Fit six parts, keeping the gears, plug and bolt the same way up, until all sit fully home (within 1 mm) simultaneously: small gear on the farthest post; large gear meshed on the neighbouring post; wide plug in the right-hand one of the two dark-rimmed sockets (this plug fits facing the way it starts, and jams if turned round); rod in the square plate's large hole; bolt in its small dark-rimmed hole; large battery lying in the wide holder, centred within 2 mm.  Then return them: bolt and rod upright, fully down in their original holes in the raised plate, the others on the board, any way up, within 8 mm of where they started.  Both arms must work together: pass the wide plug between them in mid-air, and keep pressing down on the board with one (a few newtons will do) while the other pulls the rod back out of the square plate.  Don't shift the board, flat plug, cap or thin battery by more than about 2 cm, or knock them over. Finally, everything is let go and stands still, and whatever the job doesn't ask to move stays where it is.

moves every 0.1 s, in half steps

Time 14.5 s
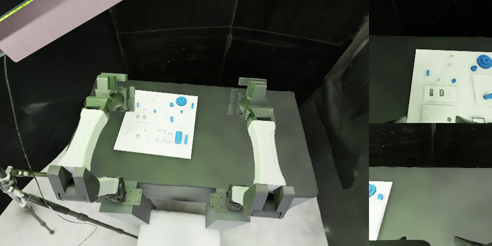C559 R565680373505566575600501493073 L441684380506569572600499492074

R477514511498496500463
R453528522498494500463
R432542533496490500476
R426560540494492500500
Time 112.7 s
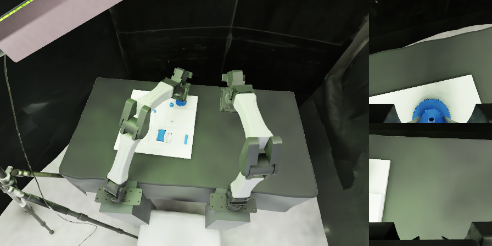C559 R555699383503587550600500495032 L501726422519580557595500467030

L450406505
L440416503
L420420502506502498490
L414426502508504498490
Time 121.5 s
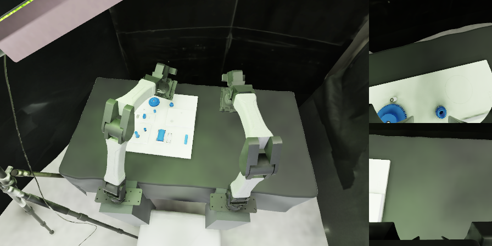C559 R555699383503587550600500495032 L483718418521581555594498466052

L521494489492494506500
L519502489494496504500
L510508492496498504500
L504512496498496504500
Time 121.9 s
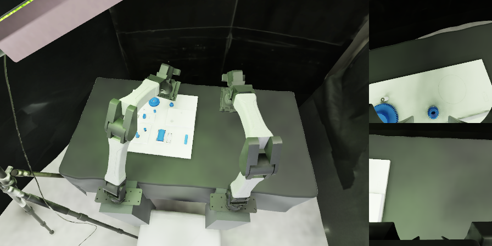C559 R555699383503587550600500495032 L487719416521582553594498466052

L502516498498496504500
L504520498
L506524498
L508526498
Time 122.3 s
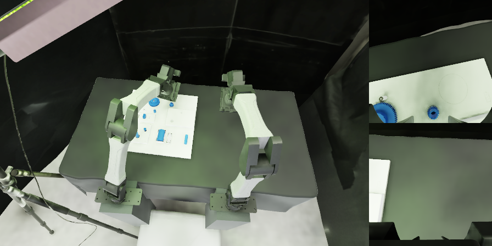C559 R555699383503587550600500495032 L487721416520583553594498467052

L508522498
L506512500
L506506502
L504502504
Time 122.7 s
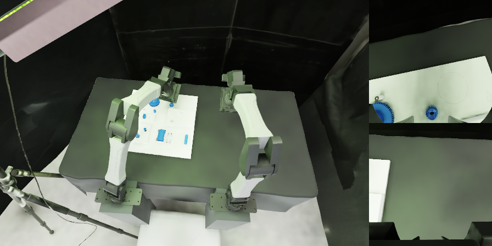C559 R555699383503587550600500495032 L487723416520583552594498467052

L504504504
L502504502
L502504502
L502504502
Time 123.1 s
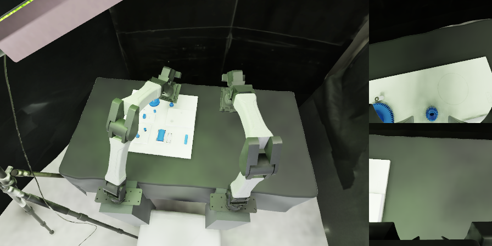C559 R555699383503587550600500495032 L488723416519583553595499468052

hold
hold
hold
L500494502
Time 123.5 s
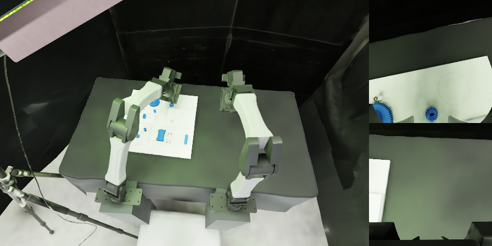C559 R555699383503587550600500495032 L488724416518583553595500468052

L502494502
L500494502
L502502502500500500487
L504508502500502500487
L504514502
L504514502
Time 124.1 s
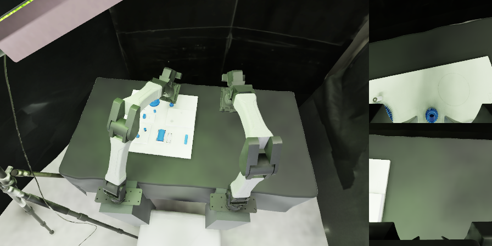C559 R555699383503587550600500495032 L488724416518583553595500468040

L504516500
L502520498
L502526498
L500526494
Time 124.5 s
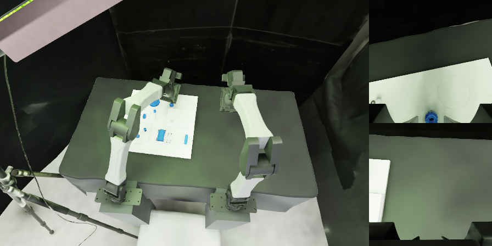C559 R555699383503587550600500495032 L488725417519582554595500468039

L500522494
L500514492
L500510494
L500510494
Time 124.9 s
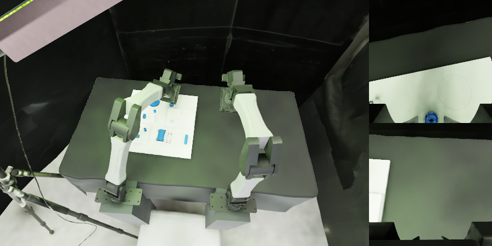C559 R555699383503587550600500495032 L488727417518582554595500468039

L500510494
L500510494
L500506496
L502504498
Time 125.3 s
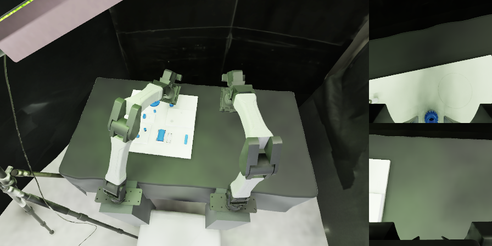C559 R555699383503587550600500495032 L488727416518583553595500468039

hold
hold
hold
hold
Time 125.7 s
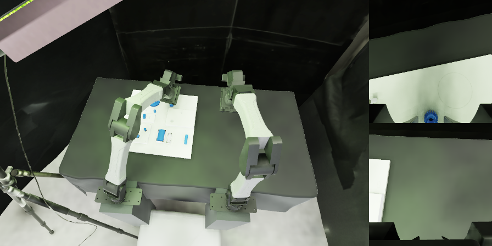C559 R555699383503587550600500495032 L488728416518583553595500468039

hold
hold
L500500498
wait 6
L500496502
L500496502
L500496502500500500462
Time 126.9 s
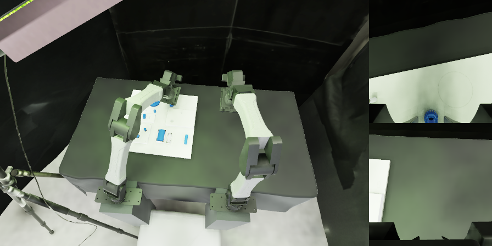C559 R555699383503587550600500495032 L488728416518583552595500468032

L500496502500500500462
L500496502500500500476
L500496502500500500488
L500496502500500500488
L500496502500500500488
L500496502
hold
L500496502
hold
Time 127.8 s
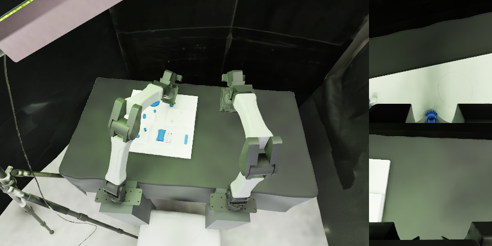C559 R555699383503587550600500495032 L488728416518583553595500468013

L498488500
L498482498
L494460496
L492438496
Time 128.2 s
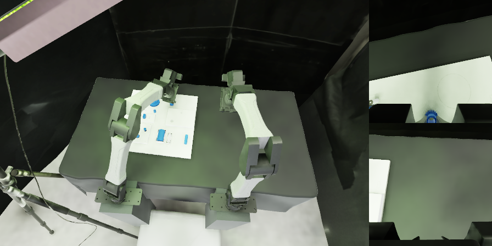C559 R555699383503587550600500495032 L488725417518583553595500467013

L476428505
L461426514
L443450519
L421474528
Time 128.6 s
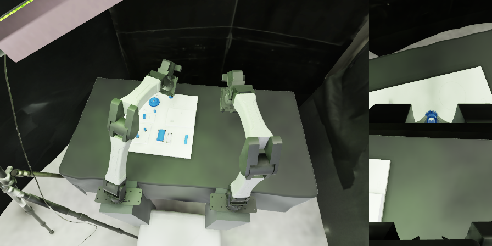C559 R555699383503587550600500495032 L486714421519581555594500466013

L410496533494498502490
L412510532492500504490
L425520530492504502490
L441522523492506502490
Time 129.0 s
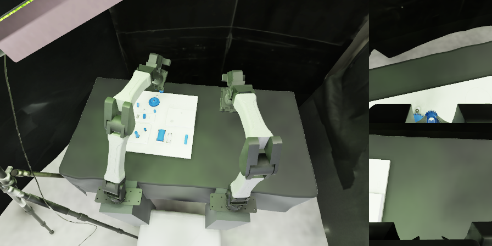C559 R555699383503587550600500495032 L473713428517581556595501468013

L453518516494506500490
L468524508494504500490
L480528503
L488532501
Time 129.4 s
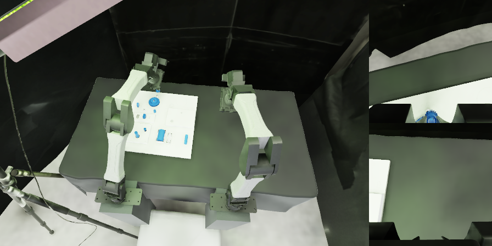C559 R555699383503587550600500495032 L469715430518582554594502466013

L490534501
L490534501
L488538501
L486542501
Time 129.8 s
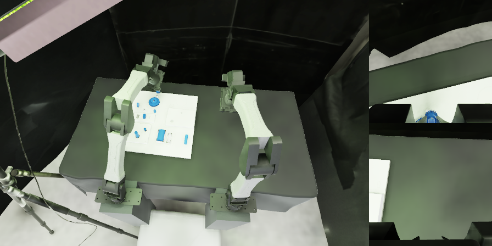C559 R555699383503587550600500495032 L469717430518582554594502466013

L486542503
L486532505
L488526505
L486524503
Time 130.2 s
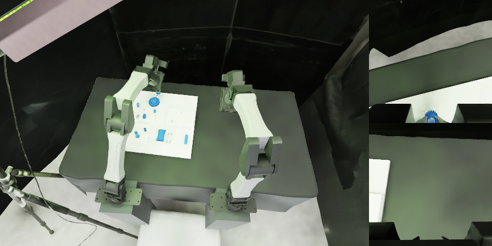C559 R555699383503587550600500495032 L469719430518583553594502465013

L486524503
L486524501
L486524501
L488520501
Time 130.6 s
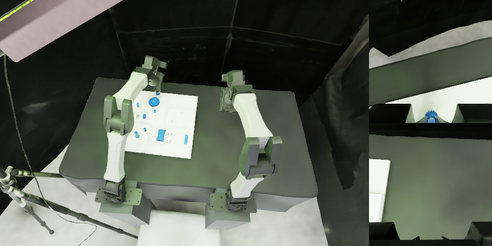C559 R555699383503587550600500495032 L468721430518583553594501466013

L492512500
L498504502
hold
L504498500
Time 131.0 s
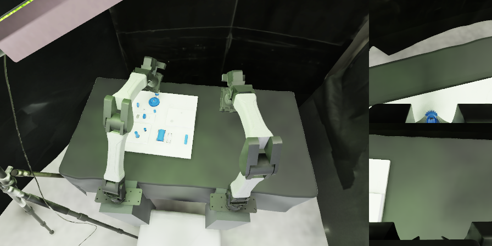C559 R555699383503587550600500495032 L467722430518583553594501466013

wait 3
L502506498
L502512496
L502512498
L502510498498500500490
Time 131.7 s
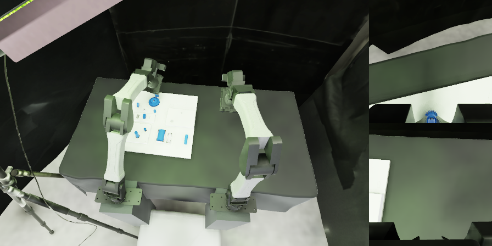C559 R555699383503587550600500495032 L467724430518583552594500466013

L502506502498500500490
L502508502
L502506502
hold
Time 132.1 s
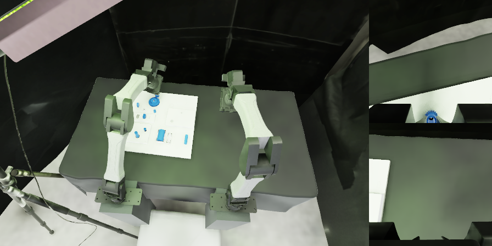C559 R555699383503587550600500495032 L467726430518584552594500466013

hold
L502496500
L502496500
L502496500
L502496500
L502494500
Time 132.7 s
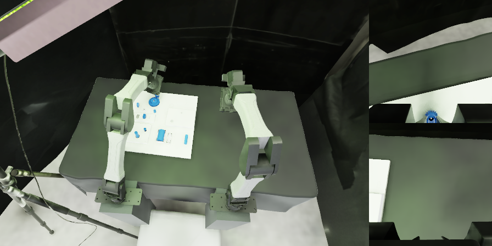C559 R555699383503587550600500495032 L467726430518584551594500466013

L502492500
L502492498
L502496498
hold
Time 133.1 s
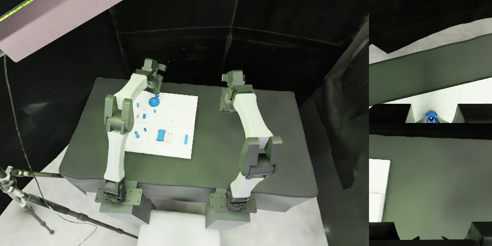C559 R555699383503587550600500495032 L467725430518584551594500466013

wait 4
L502498500502500500490
L502500502504502498490
L502506502
L502510502
L502516500
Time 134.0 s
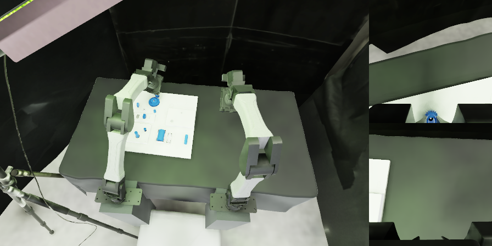C559 R555699383503587550600500495032 L467726430518584551594500466013

L502518500
L502518500
L502516500
L502512500
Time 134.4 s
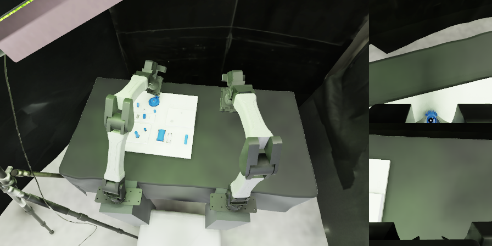C559 R555699383503587550600500495032 L467728430519584551594500466013

L502510500
L502508500
L502508500
L502504500
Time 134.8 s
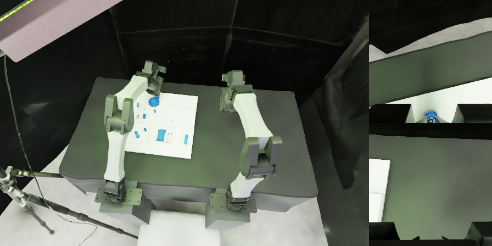C559 R555699383503587550600500495032 L467729430519583552594500466013

L502504500
L500504500
L500504500
hold
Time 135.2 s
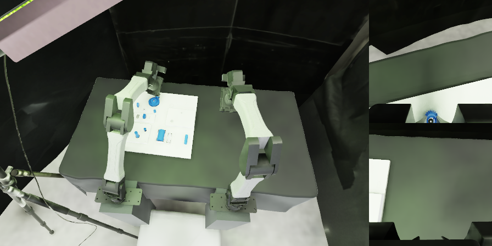C559 R555699383503587550600500495032 L467729430519583553594500466013

L502504498
L502504498
L502504498
hold
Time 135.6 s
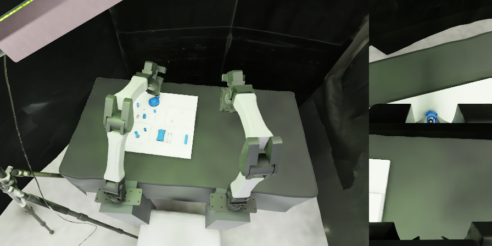C559 R555699383503587550600500495032 L467729430519583553594500466013

L500504500
L502502500498494500490
L502502498498488500490
L502500498498484500490
L498500500498478500490
L498500500498480502490
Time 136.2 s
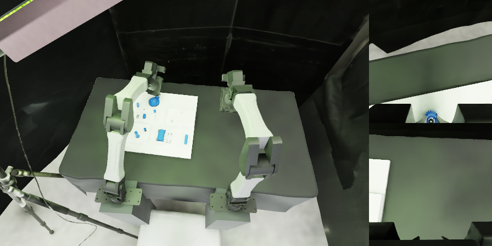C559 R555699383503587550600500495032 L467728430518583553595499470013

L500500500498486502490
L500500498498490502490
L500500498498492504490
L500500498498492504490
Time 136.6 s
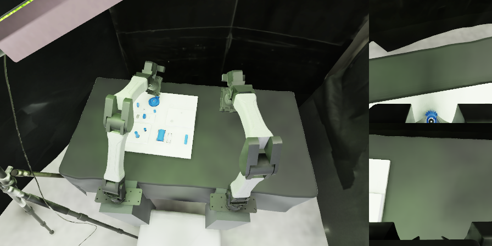C559 R555699383503587550600500495032 L467728430517583554596498473013

R485506485498506500528 L500498498498492504530
R471510471498512500528 L500496498500494504530
R456516454496520502516 L500496498500496504527
R443516443498524502500 L496494500500498504506
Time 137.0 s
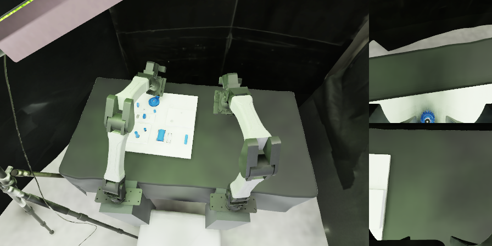C559 R550702379504588547600500491061 L469728430516583554597498475044

R441510439500530502500 L490482502502498502500
R443508439500536502500 L488468505504498502500
R466506456500530502500 L488468505
R467510450498532502500 L488456507508498502500
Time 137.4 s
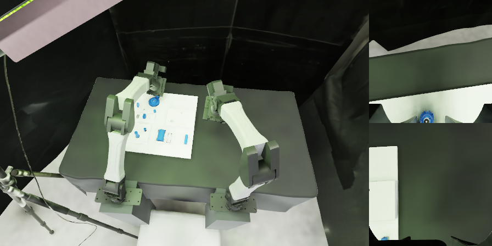C559 R540703372508588547598501481060 L469728430516583554597498475043

R465516442498534500500 L488444507510498501500
R475512449498528498500 L488442507510498501500
R463512442496528500500 L483424489504500500500
R463514442496532500500 L477402471496502500500
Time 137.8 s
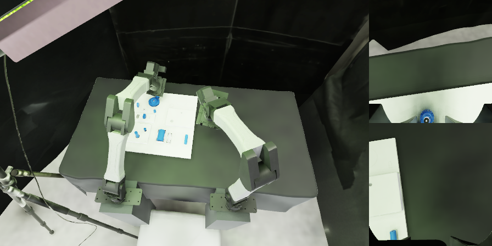C559 R533706366513589545595501470060 L469728429515584552597498475043

R475512449498528500500 L479402473
R473512447496526500500 L474392461500500500500
R475512449498528500500 L469392443502498500500
R473510449498528498500 L465400432500496500500
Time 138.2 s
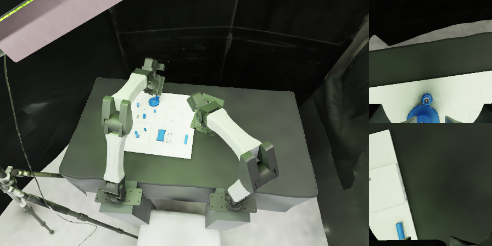C559 R527707359517589542592502460060 L467719423515586550597498475043

R469514445496526498500 L460422418496494500500
R471516447496526498500 L456446412494492500500
R473520449496528498500 L453466404490490502500
R486518461496522496500 L458472430494492502500
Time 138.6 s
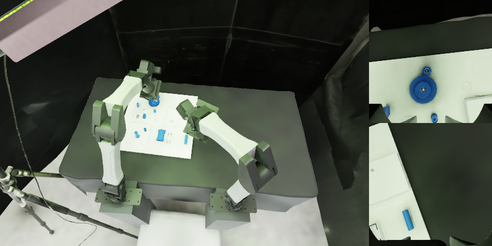C559 R520708353519589541588503453060 L465715411514587547597497476043

R486524467494520496500 L457468436496490502500
R485530471494520494500 L455464434498488502500
R476536467494518494500 L448464419498486502500
R481528471494514494500 L455462440500488502500
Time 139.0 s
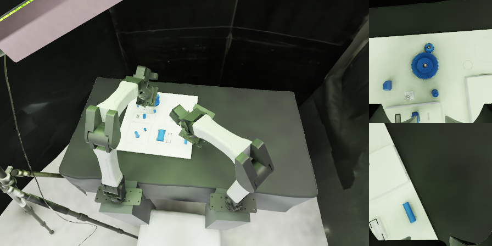C559 R515711349522590538584503446060 L461714398512590541598496480043

R481526479496514496500 L455464438500488504500
R481528483496514496500 L455470434498488504500
R471532485498512496500 L450476414496488504500
R477526487498508496500 L455474436498488504500
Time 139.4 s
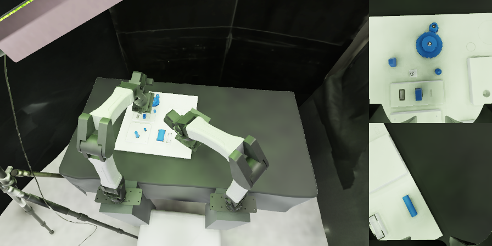C559 R511715346524590535582501442060 L457713387510592539598497483043

R476526495500508496500 L455472436498488504500
R474528503502506498500 L455474432496488504500
R472530505 L454480424494488506500
R468530510 L454480422494488506500
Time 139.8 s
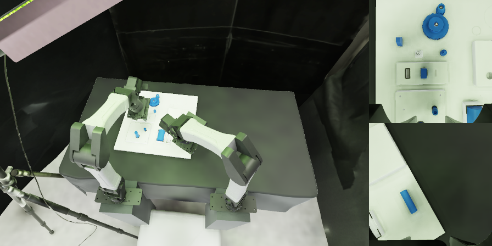C559 R509719345527591533581498441060 L453712377508593536599497487043

R469528514504502502500 L459482432496490504500
R471528515506502504500 L461484438496490504500
R475522513506502504500 L468486456498492504500
R479518511506502504500 L472496469498492504500
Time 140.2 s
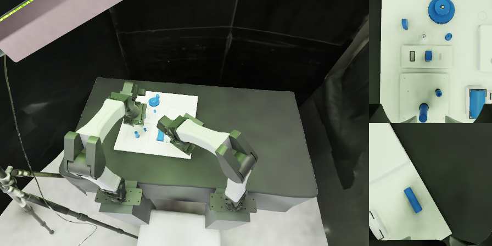C559 R506723345526590533580499440060 L451712369506594534599498489043

R484520509 L477504479500494504500
R488524507 L477508483500494504500
R490526504 L477504489504494504500
R494526502 L480498499508494502500
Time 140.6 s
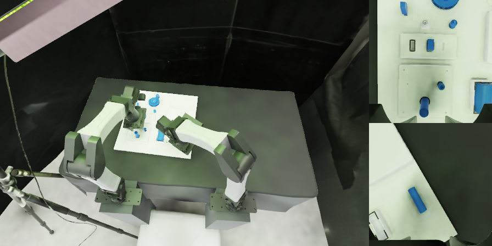C559 R504724347525590535580501440060 L450716365505596529600498490043

R496526500 L482496505510494501500
R498528500 L482494507512496501500
R496526500 L482492509512496501500
R498524498 L483488511512496501500
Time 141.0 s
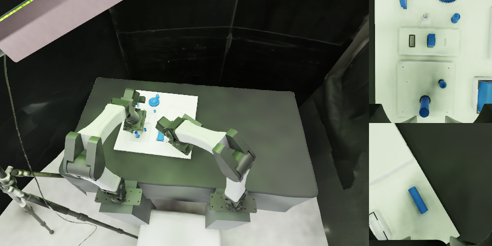C559 R504726347525590535580501440060 L449718364504596528600498491043

R498520498 L483482513512496501500
R500516498 L483480515512496501500
R500516498 L483480513512496501500
R500516498 L483480513512496501500
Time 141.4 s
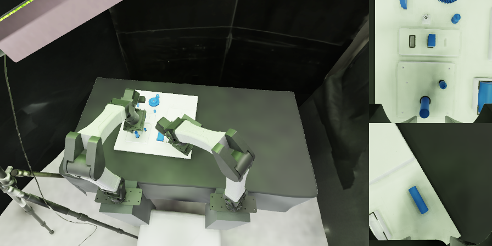C559 R504726347525590535580501440060 L449718364504596529600498491043

R500514498 L485480513512496501500
R500508500 L487484511510496501500
L492490506506498502500
L496498502
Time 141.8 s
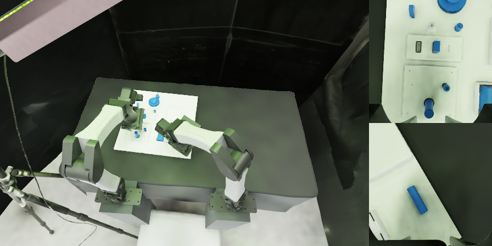C559 R504728347526590535580500440060 L448716366503594534600499493043

hold
hold
hold
R500512498 L498518498
R498522498 L498530500
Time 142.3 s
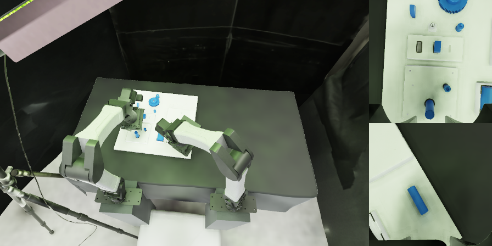C559 R504728347526590535580500440060 L447717365503594534600499493043

R498522498 L498530500
R496520498 L498528504
R496516500 L501526510
R496514502 L500528508
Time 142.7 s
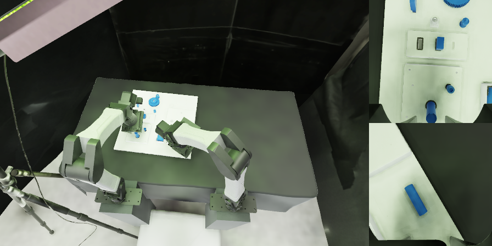C559 R504732346526590535580500440060 L447721365503594535600499494043

R498512502 L500524506
R496514502 L502524506
R496518502 L502526504
R496524502 L502530502
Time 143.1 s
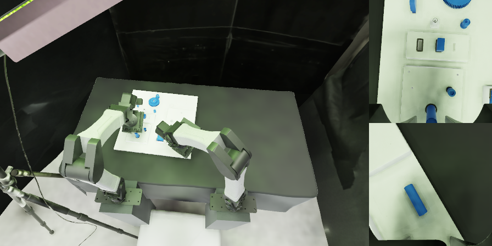C559 R504732346526590535580500440060 L447723366503593536600499494043

R498528502 L502534500494502502500
R496528502 L502528500494502502500
R498528502 L502522502
R498528502 L502516502
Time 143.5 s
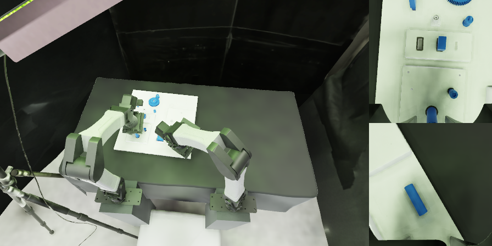C559 R504732346527590536580500440060 L447725366503593536600499494043

R498528502 L502516500
R498528502 L502516498494502500500
R498528502 L502516498494502500500
R498528502 L502514498
